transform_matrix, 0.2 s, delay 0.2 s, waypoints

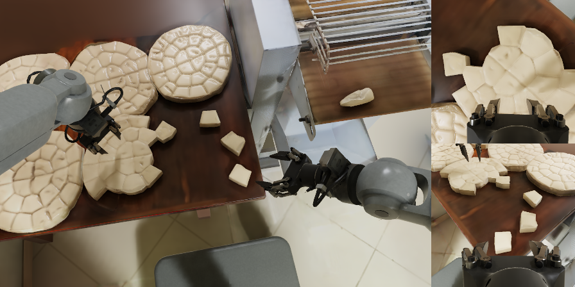R 374 -116 118, 43 51 -74, 76 -64 0, 75. L 529 255 59, 3 -8 -100, -66 75 -8, 48. Camera 138 47 947, 36 -6 -93, -17 -98 0
right matrix: 0.482 0.764 0.429 0.374 0.568 -0.645 0.512 -0.116 0.668 -0.003 -0.745 0.118; gripper: 0.075
left matrix: -0.754 -0.656 0.027 0.529 -0.655 0.751 -0.084 0.255 0.035 -0.081 -0.996 0.059; gripper: 0.048

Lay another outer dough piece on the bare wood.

right matrix: 0.483 0.765 0.427 0.374 0.567 -0.645 0.513 -0.116 0.668 -0.005 -0.745 0.118
left matrix: -0.864 -0.488 -0.121 0.430 -0.484 0.873 -0.068 0.320 0.139 0.000 -0.990 0.053; gripper: 0.049
